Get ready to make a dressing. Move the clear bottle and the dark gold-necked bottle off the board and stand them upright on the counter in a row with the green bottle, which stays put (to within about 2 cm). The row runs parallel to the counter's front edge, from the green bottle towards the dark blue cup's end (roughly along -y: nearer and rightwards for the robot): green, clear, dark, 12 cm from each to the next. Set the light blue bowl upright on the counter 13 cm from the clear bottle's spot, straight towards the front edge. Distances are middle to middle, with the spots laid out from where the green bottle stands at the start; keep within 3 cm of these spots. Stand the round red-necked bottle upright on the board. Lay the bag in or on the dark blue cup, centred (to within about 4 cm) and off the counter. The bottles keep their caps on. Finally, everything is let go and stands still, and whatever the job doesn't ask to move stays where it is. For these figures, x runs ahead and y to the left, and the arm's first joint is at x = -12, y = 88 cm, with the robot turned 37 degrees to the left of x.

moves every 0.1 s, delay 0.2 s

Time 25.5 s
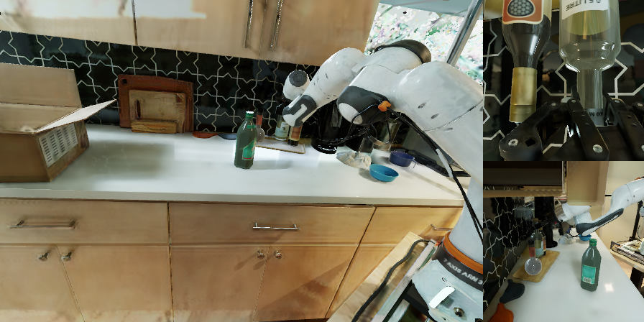C526 R564557549512547587401500514028e585508385

R499505498
R499505498
R500504499
R500503500
hold
hold
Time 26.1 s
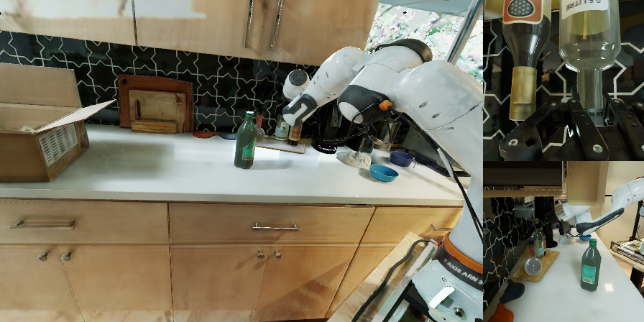C526 R564557548512548587401500513028e585507385

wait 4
R497499490
R493499479501498500490
R489500466501496500490
R486500455501494501490
R488500451500495502490
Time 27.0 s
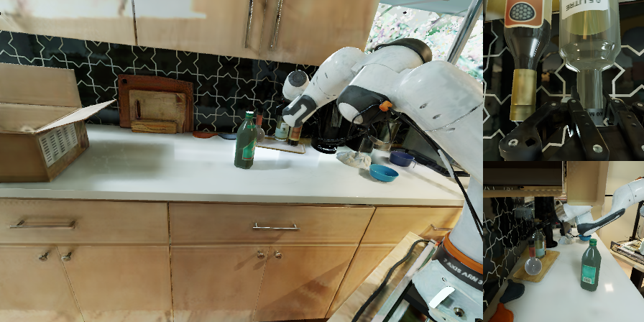C526 R563558546512547587401501512028e583507383

R490500448499495502490
R492499446498495502490
R492498446498494503490
R492498445498494503490
R492499445498493502490
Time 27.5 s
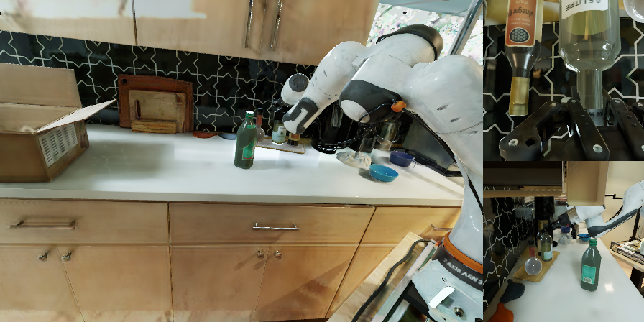C526 R557559531506546589400502506028e578502370

R492499446498493501490
R491499446499493501490
R490498446499492501490
R490498447499492501490
R490498447499492501490
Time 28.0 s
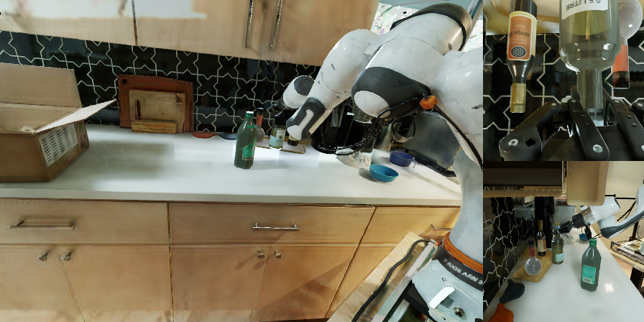C526 R552559515500546589400501500028e577497358

R491497447499492501490
R491496449499493501490
R490496449499493501490
R490495450499493501490
R490494453500493501490
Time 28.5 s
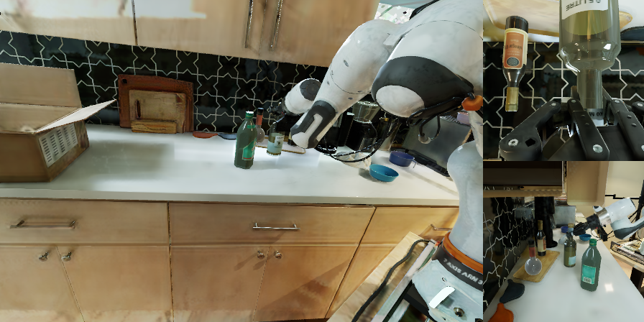C526 R547560495492547588400501491028e577492342

R494494465500494501490
R496497472500495501490
R498499478500496501490
R498499481501496502490
R497498483501496502490
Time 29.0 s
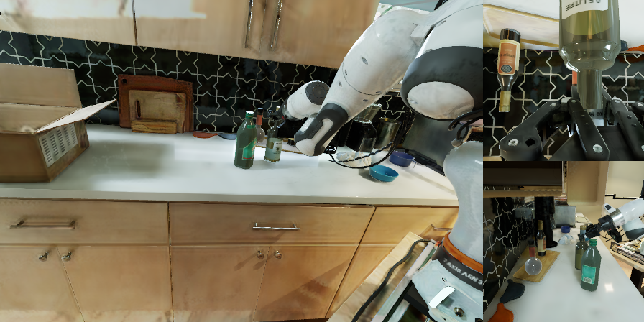C526 R543561480487548587401501485028e580489331

R497496486501497502490
R498497491501497501490
R499498495
R500499498
R499501499
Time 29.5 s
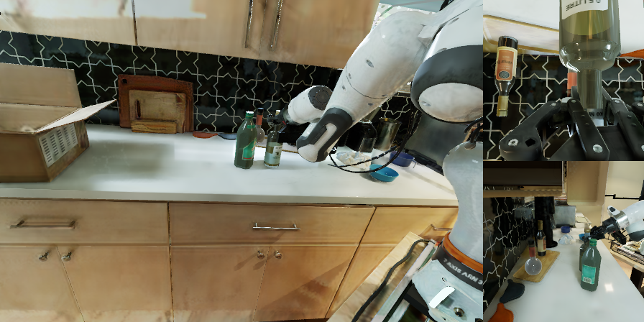C526 R542564475485549586402501482028e580489328

R498503499
R497501501502499502490
R498498502503499502490
R498498503
R499498503
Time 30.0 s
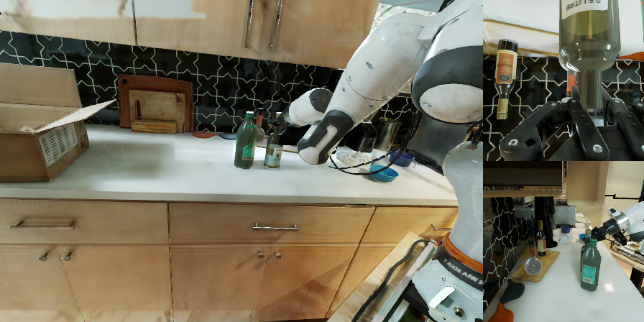C526 R543566474485549586402501482028e580489328

R499498503
R499498503
R499498503
R500498503
R500498502
